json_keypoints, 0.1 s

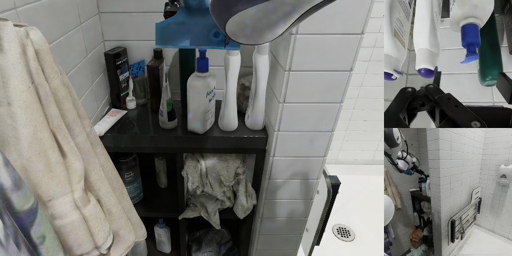R 747 304 363, 71 -29 -64, 38 92 1, 74. Camera 135 471 522, 83 -18 -53, -22 -98 -1
{"arm": {"points": [661.8, 338.9, 440.4, 729.1, 261.2, 362.8, 764.8, 347.8, 363.6]}}

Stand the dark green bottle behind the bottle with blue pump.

{"arm": {"points": [701.5, 354.6, 442.6, 769.1, 279.8, 362.5, 801.7, 367.5, 362.7]}}
